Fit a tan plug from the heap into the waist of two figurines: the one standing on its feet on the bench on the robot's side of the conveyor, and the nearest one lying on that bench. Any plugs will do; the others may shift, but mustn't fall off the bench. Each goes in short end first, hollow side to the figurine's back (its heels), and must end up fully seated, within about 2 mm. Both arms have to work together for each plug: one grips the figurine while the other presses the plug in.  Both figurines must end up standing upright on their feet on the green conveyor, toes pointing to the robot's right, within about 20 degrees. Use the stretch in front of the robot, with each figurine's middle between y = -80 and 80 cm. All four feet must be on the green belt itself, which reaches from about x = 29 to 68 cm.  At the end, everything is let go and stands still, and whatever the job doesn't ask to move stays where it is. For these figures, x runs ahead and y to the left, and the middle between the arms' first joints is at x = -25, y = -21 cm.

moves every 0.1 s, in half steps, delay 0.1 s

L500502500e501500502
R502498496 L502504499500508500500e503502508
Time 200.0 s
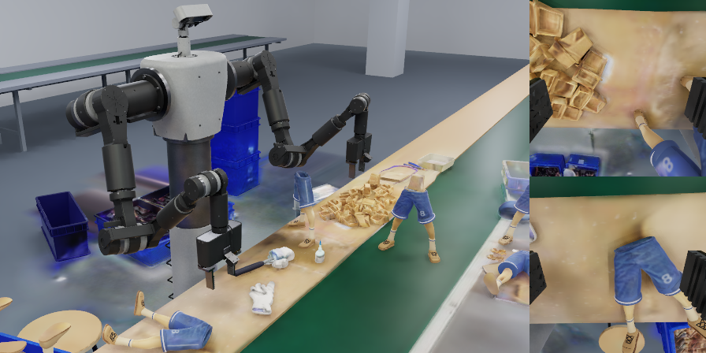C520 R470696588500600499443500418080e411678618 L589685769498600504445503416080e528670777

R502498496 L503510498499516503500e507504514
L505514497498520504500e511506519
L507520496496526505500e513510527
L506526494496532508500e515510533
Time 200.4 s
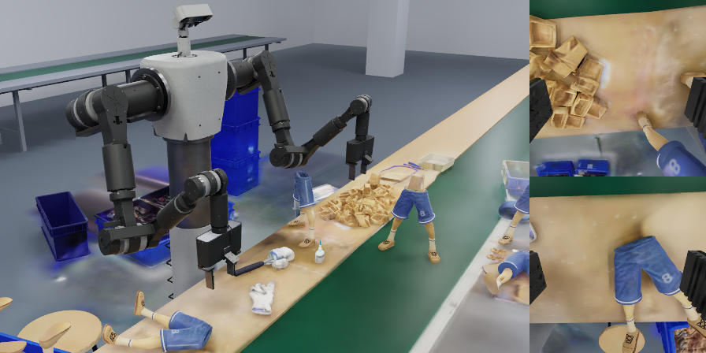C520 R470696588500600499443500418080e411678619 L590687767497600501435499424080e529671779

L505530497496538508500e517512537
L502534496494542509500e519512543
L498538497493544512500e521514549
L492542498493546514500e521512553
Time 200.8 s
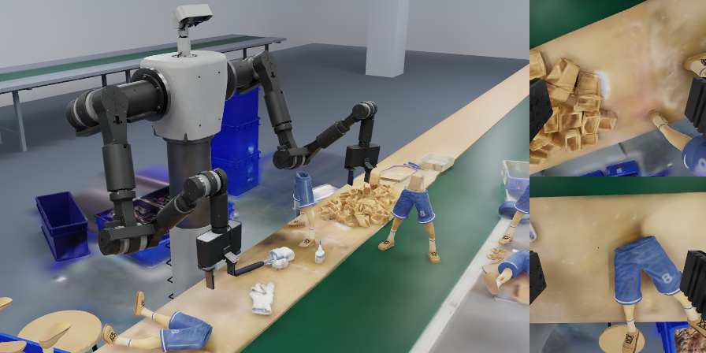C520 R470696588500600499443500418080e411678619 L590694764490599497416490446080e533673787

L487544502490550517500e523512555
L483544507488550518500e523510559
L475544510485550520500e524510564
L468542514484550523500e523508566
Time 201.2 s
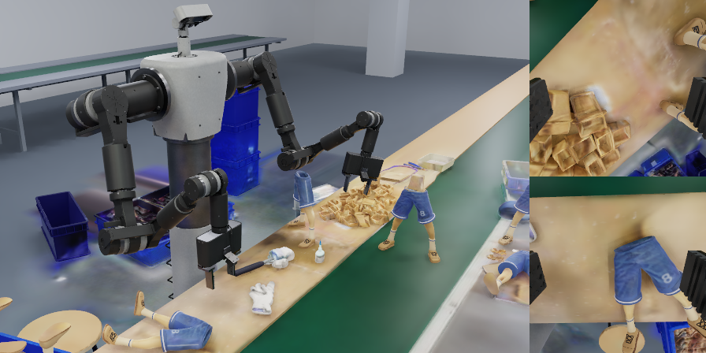C520 R470696588500600499442500418080e411678618 L586702762476597493405475483080e537675798

L465540519482550524500e523504566
L461536524481548525500e521502568
L456530527477544527500e520500569
L454524531476540528500e520498569
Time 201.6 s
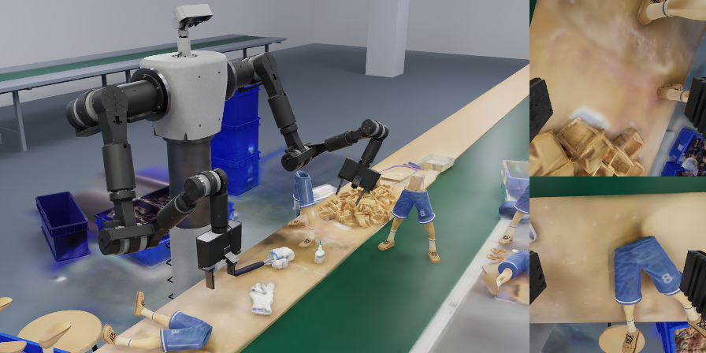C520 R470696588500600499442500418080e411678618 L578710763455589489412459524080e541676810

L453518534476536528500e518496570
L453512537474532530500e518494570
L454506539471530529500e517492568
L456500539473524528500e515490565
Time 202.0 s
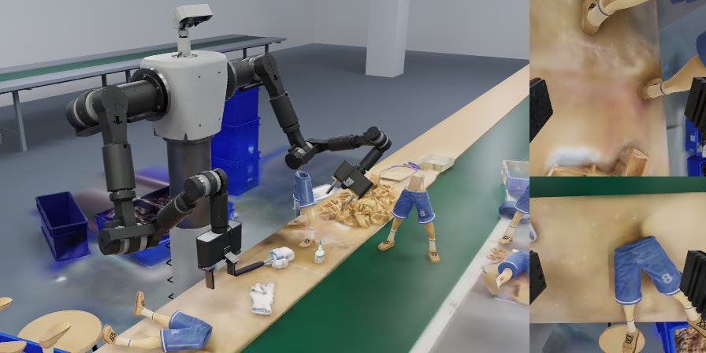C520 R470696588500600499442500418080e411678618 L567712768434574486433451556080e545676824

L461492539473520528500e514488560
L464486536472516526500e513486559
L470484535472512523500e511486555
L475482534476510521500e510486551
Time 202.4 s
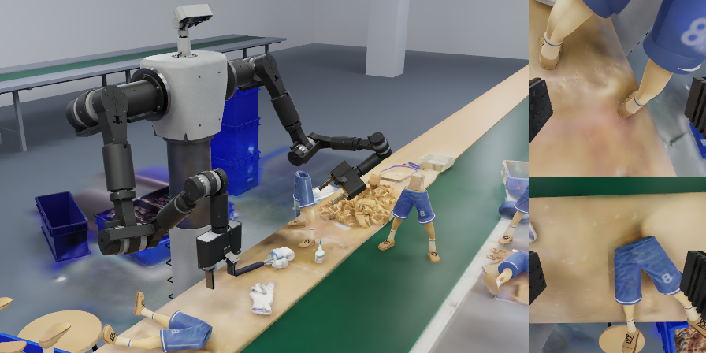C520 R470696588500600499442500418080e411678618 L559709773419555480451455575080e548673835

L480480531477506520500e510484547
L485480527479504519500e509486542
L488482525482502517500e507486536
L490482521486500512500e506488530
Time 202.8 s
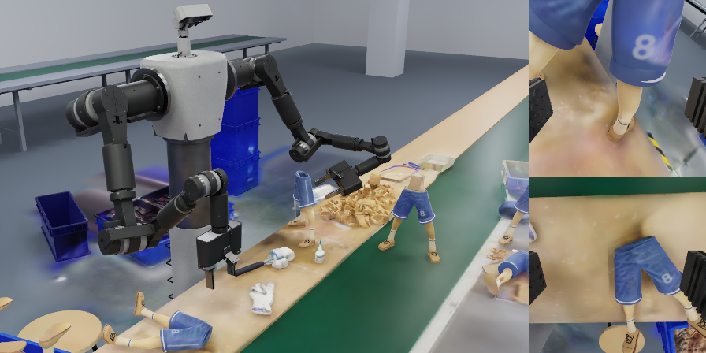C520 R470696588500600499442500418080e411678618 L555704777411538475461464585080e550671843

L492486517490500509500e502490525
L496490515493502507500e504492517
L498496511e502494511
L497500507e500498507
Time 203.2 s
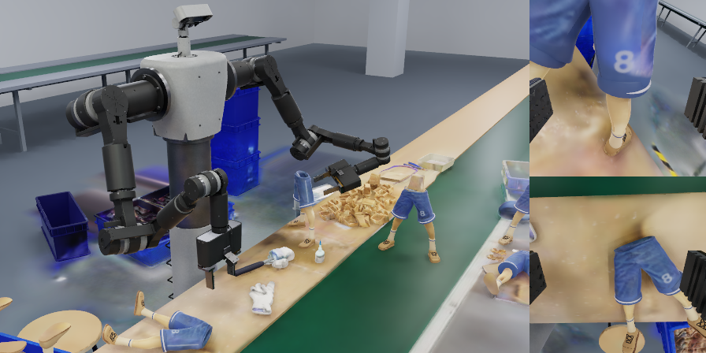C520 R470696588500600499442500418080e411678618 L554701780409531472462468587080e550669848

L499500506
L499500506
L498502504
L498502504
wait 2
L490504500
L478508496498502501500
L473510496
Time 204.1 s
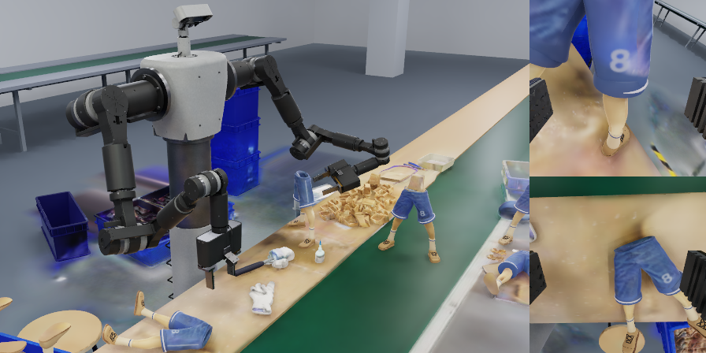C520 R470696588500600499442500418080e411678618 L552702780409530473463468587080e550669848

L474510494500504500500
L474510494
L474508494500504500500
L472508495
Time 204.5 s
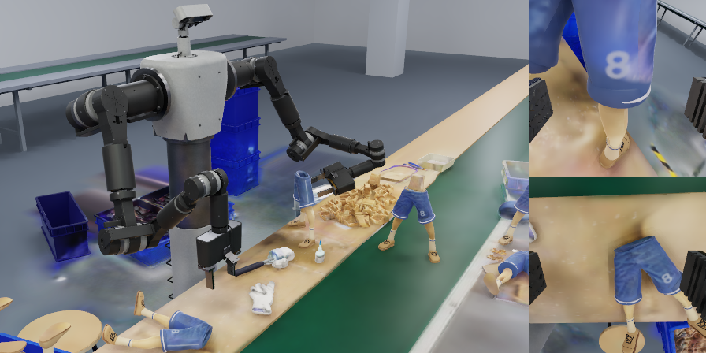C520 R470696588500600499442500418080e411678618 L547704779408530475465468588080e547672849

L474510494500504500500
L474510494
L474508494
L473508496
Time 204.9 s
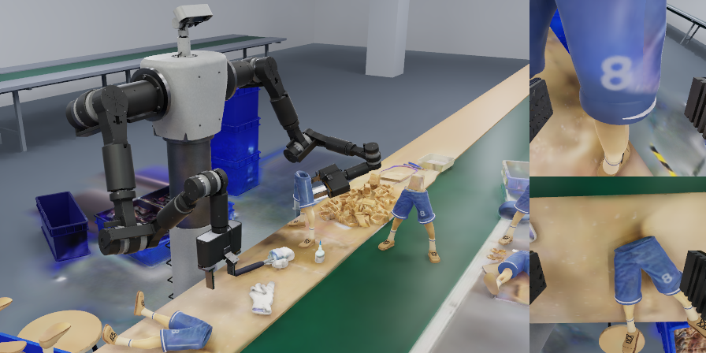C520 R470696588500600499442500418080e411678618 L542705778408530476467468589080e545674849

L475510495
L483506497
L486504497
L483506497
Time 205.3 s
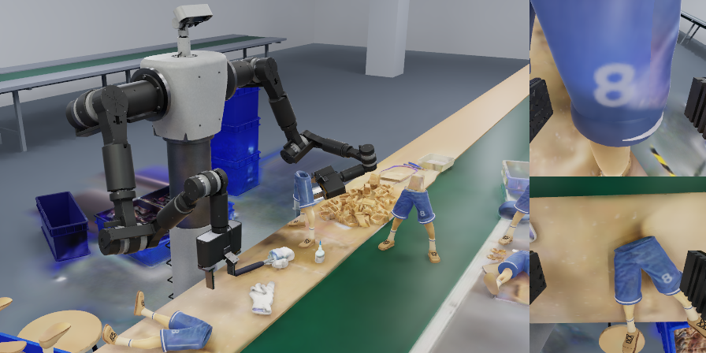C520 R470696588500600499442500418080e411678618 L538707777408530477467468589080e542675850

L486504497
L489504498
L488504496
L489504498
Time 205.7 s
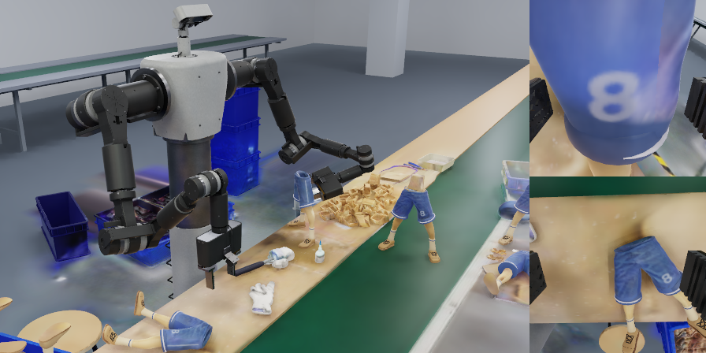C520 R470696588500600499442500418080e411678618 L535708776408530476467468589080e540676850

L492502498
L494502499500500500460
L497502499500500500460
L500500500500500500460
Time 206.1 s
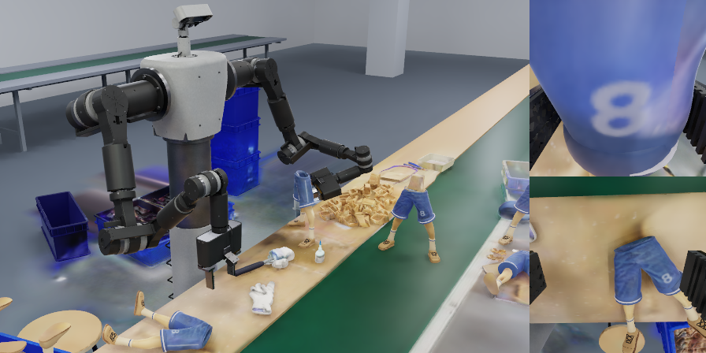C520 R470696588500600499442500418080e411678618 L534708776408530476467468589061e539677850

L500500500500500500460
L500500500500500500460
L500500500500500500460
L500494500
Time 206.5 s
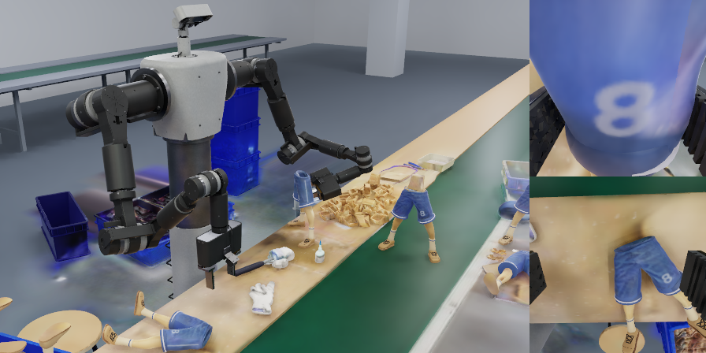C520 R470696588500600499442500418080e411678618 L534708776408530476467468589058e539677850

L500488500
L500478500
L500470500
L501472502
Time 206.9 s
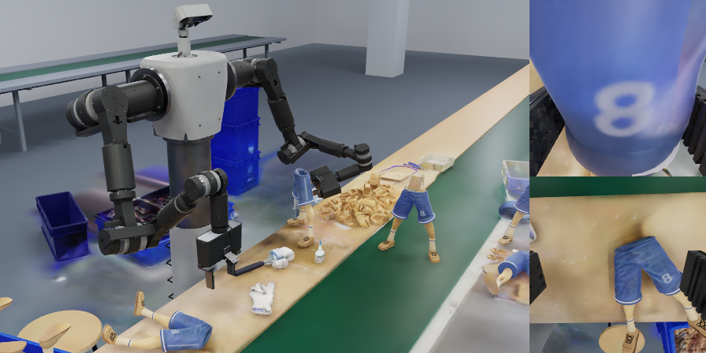C520 R470696588500600499442500418080e411678618 L533705775408530476467468589058e539677851

L501474502
L501486502
L500496500
hold
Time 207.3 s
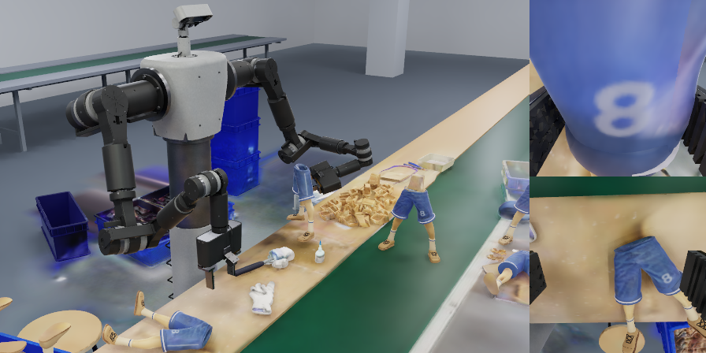C520 R470696588500600499442500418080e411678618 L533701776408530476467468589058e539676852

hold
L503500491499496498490e492506496
L508502468497486495490e472522480
L513502441494472494490e444542460
L519502424492458496490e418554442
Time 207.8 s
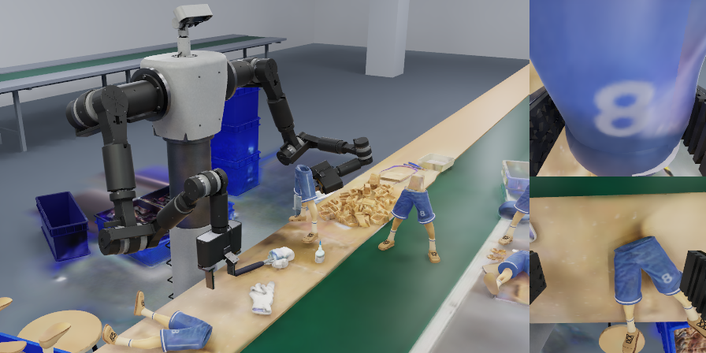C520 R470696588500600499442500418080e411678618 L535702772411533470459469586058e535679849

L525502423493450500490e400556430
L526504434495446503490e395550426
L524506450500448507490e397538430
L516508467501456509490e415526442
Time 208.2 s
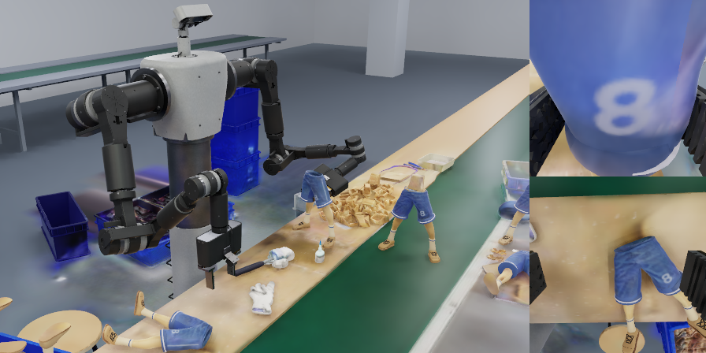C520 R470696588500600499442500418080e411678618 L542703758428533439431471566058e518689837

L509506482500472507490e445514462
L502502492498490504490e477506484
hold
hold
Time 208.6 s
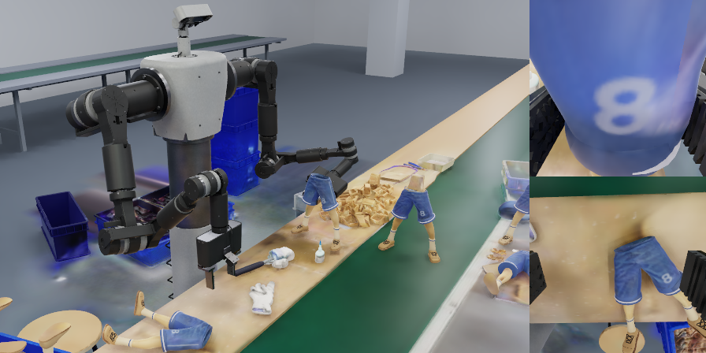C520 R470696588500600499442500418080e411678618 L543704755437530428422467554058e507692830

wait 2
L500502500
L500504500
L500504500
L500504500
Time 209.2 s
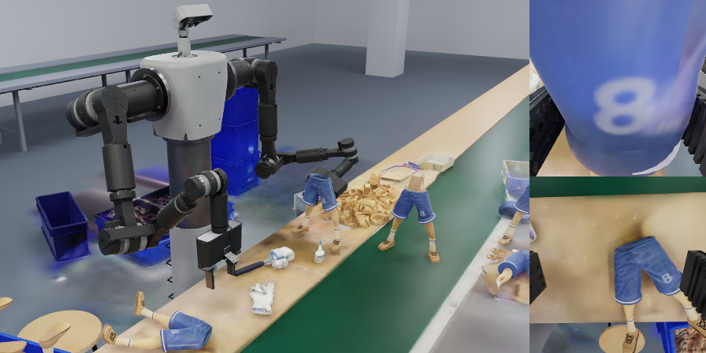C520 R470696588500600499442500418080e411678618 L543705755437530428422468554058e507692830

L500506500
L500506500
L500506500
L501506502
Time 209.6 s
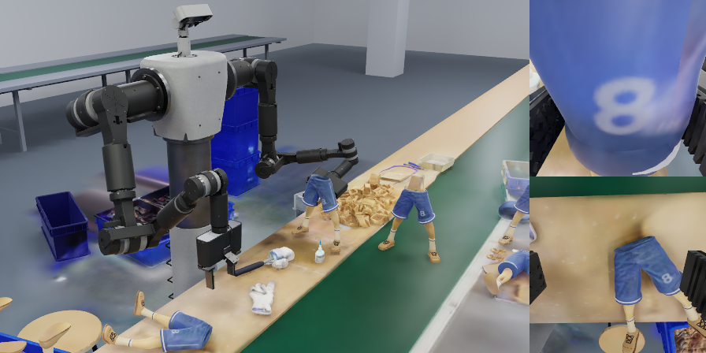C520 R470696588500600499442500418080e411677618 L543706755437530428422468554058e507692830

L500504500
L500504500
L498506501
L498506501
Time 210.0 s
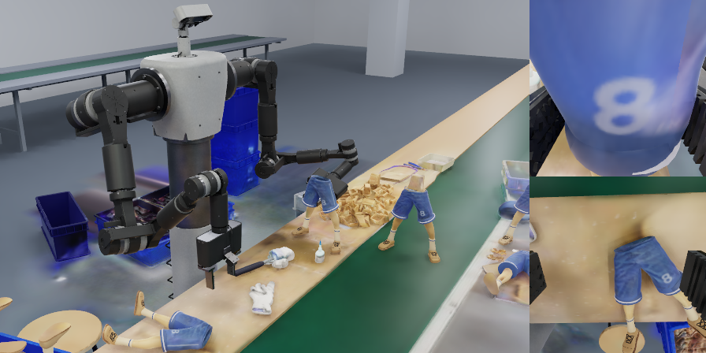C520 R470696588500600499442500418080e411677618 L544706755437530428422468554058e507692830

L500506500
L500506500e496500491
L500504500e495500489
L500502500
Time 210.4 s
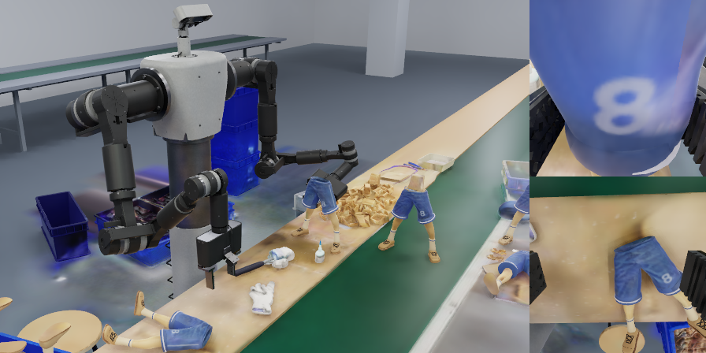C520 R470696588500600499442500418080e411677618 L543708755437530428422468554058e507692829

L500504500
L500506500
L500506500
L498504501
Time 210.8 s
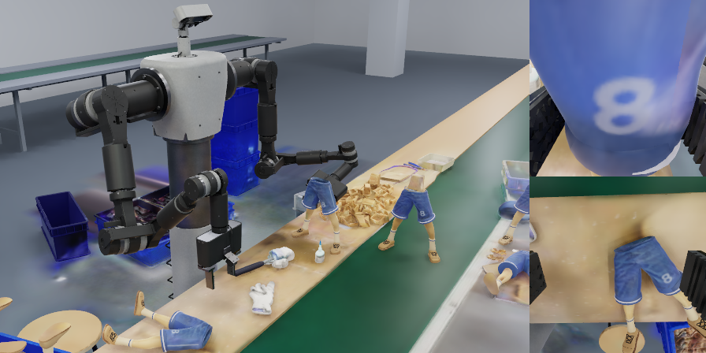C520 R470696588500600499442500418080e411677618 L543708755437530428422468554058e506692829

L500500500
hold
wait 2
L500500500500500500523
L500500500500500500523
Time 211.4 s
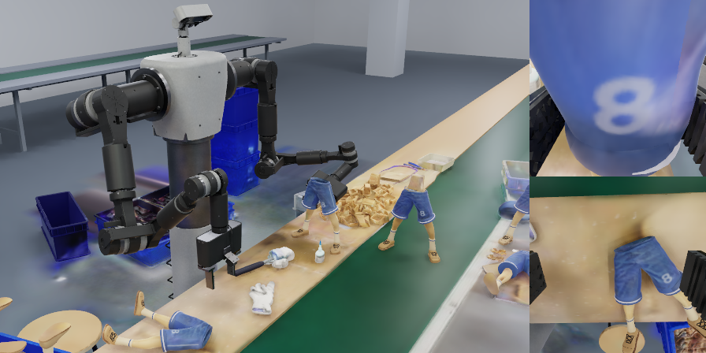C520 R470696588500600499442500418080e411677618 L543709755437530428422468555061e506692829

L500500500500500500517
hold
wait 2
L509492510
L519482521
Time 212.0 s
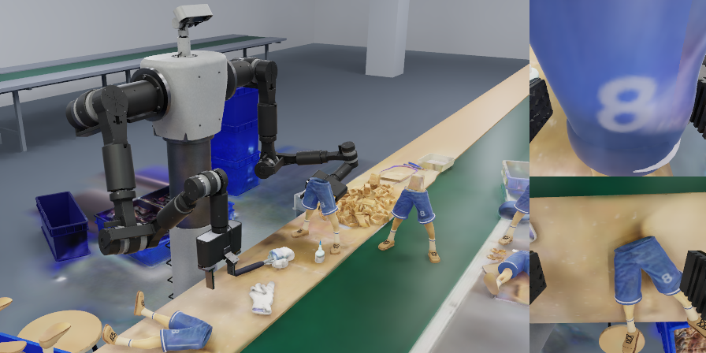C520 R470696588500600499442500418080e411677618 L543708755437530428422468554080e507692829

L535470534
L546462544
L551458547
L551456547
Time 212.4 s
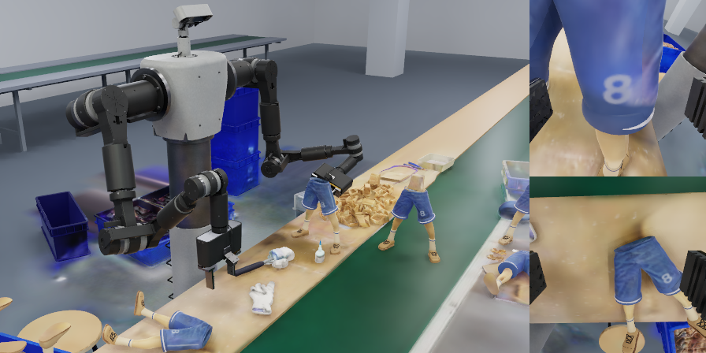C520 R470696588500600499442500418080e411677618 L550702762437529428423468555080e513690832

L533474528
L513494508
hold
hold
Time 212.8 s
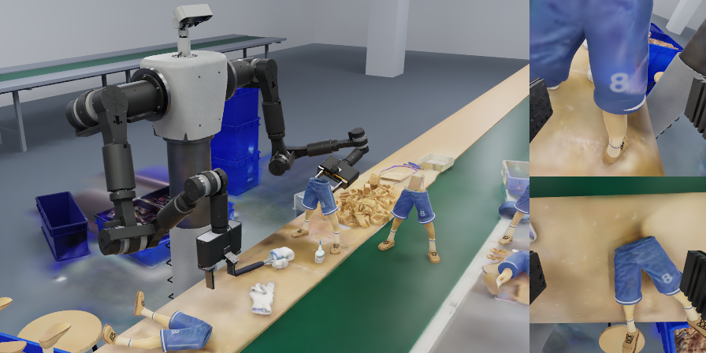C520 R470696588500600499442500418080e411677618 L556697767438530428422469554080e519688834

hold
L502502499503500501500e503500501
L506510498511500502500e511496505
L515522497524498503500e519492511
L523534499537494504500e528488517
L532542500546492503500e538484520
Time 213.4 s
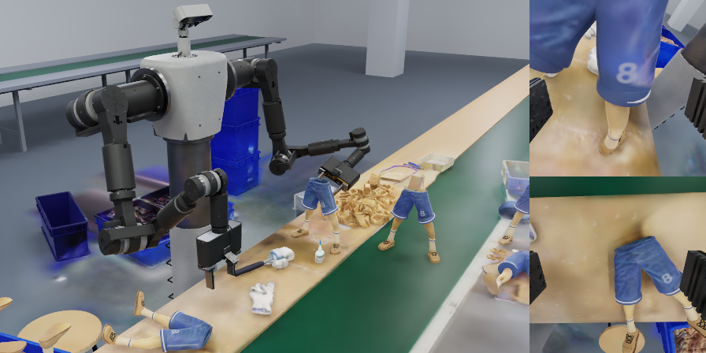C520 R470696588500600499442500418080e411677618 L557701767438537431422460549080e521687836

L538548503553490500500e545480523
L546554510561486497500e551476526
L556556518563482494500e553472529
L564556524564478488500e556468530
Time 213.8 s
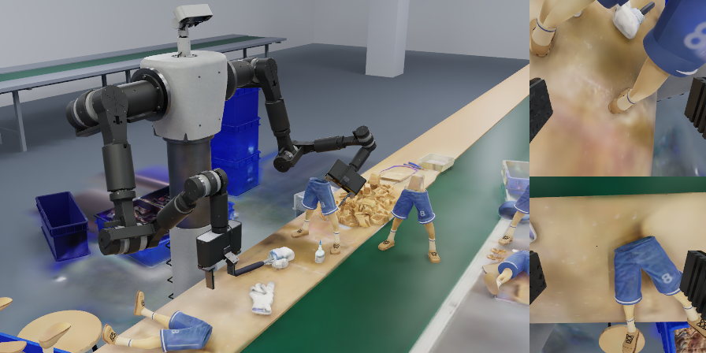C520 R470696588500600499442500418080e411677618 L566712768444562446419444520080e530683840

L572556531564474484500e556466530
L576552538560470479500e555462531
L582542543557470474500e553460529
L585534547552470470500e552458527
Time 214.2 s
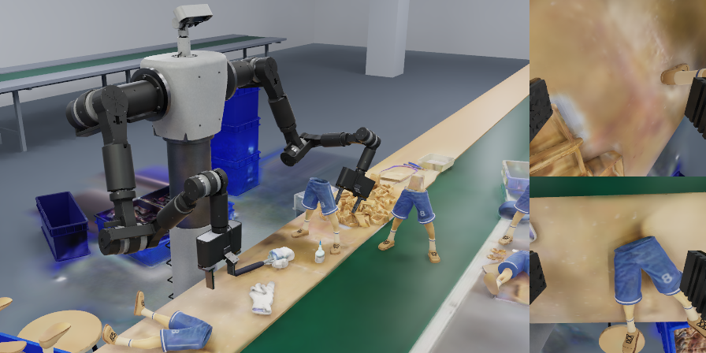C520 R470696588500600499442500418080e411677618 L581724774462588471414455476080e541676846

L586524546544472465500e550458527
L583516545539474464500e544460526
L578510541533476466500e539462522
L570504535525480466500e535464520
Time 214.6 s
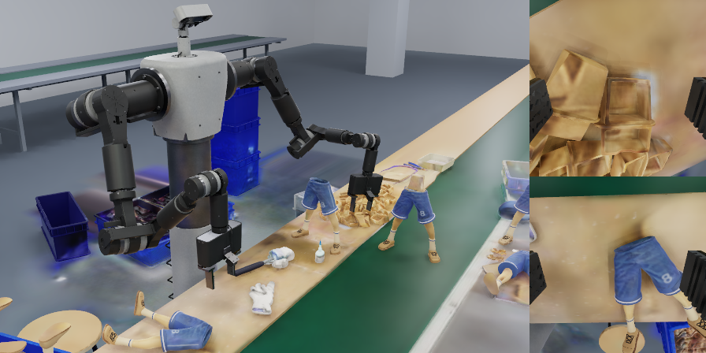C520 R470696588500600499442500418080e411677618 L599729783489599495415488448080e551668851

L560498527519484470500e528468517
L547496524515488476500e523474513
L537494516509490482500e516480509
L521498510505496489500e509488506
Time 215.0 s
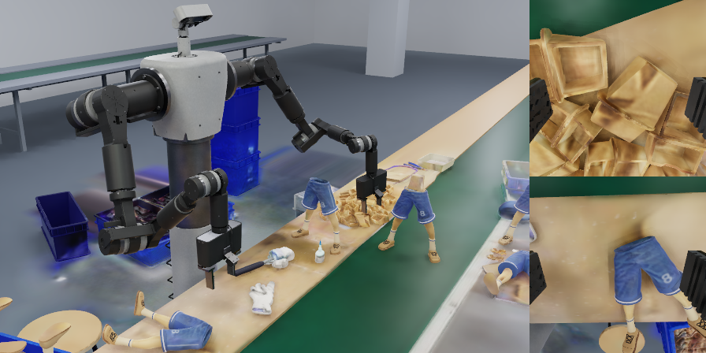C520 R470696588500600499442500418080e411677618 L611729788509599508423512438080e556663854

L508498504e504496502
hold
hold
hold
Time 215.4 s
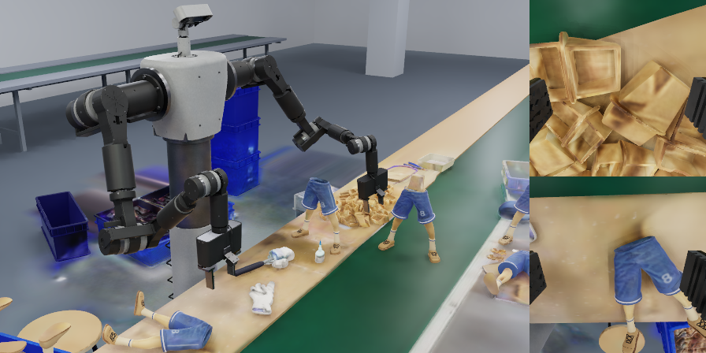C520 R470696588500600499442500418080e411678619 L612729789512599509424515437080e557662855

hold
R504502502500498500500e498500501
R518508509499492496500e501502504
R538516518499484491500e500504510
R557522531499476488500e502504513
R575530546500468486500e501506516
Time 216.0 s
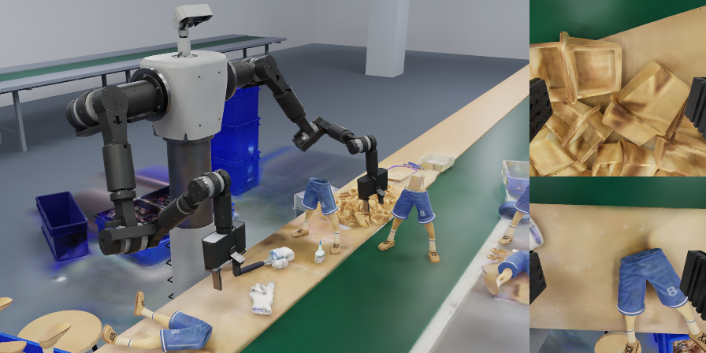C520 R476698590505600498449501414080e411678620 L612729789512599509424515437080e557662855

R589534563501464480500e502508521
R600538584502460477500e501508523
R608538606504456473500e502508528
R611536628507454471500e502510528
